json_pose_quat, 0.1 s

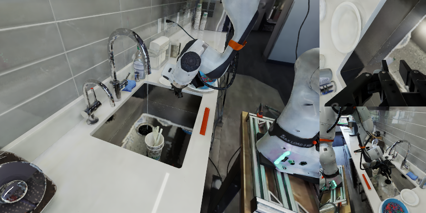R 495 -175 245, 30 -61 -73, -55 52 -65, 25. Camera 302 552 685, 28 -75 -60, -92 -39 6
{"arm": {"position": [0.495, -0.175, 0.245], "rotation": [0.035, -0.330, 0.871, -0.363], "gripper": 0.025}}

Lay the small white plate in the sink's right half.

{"arm": {"position": [0.533, -0.255, 0.226], "rotation": [0.076, -0.242, 0.898, -0.358], "gripper": 0.024}}
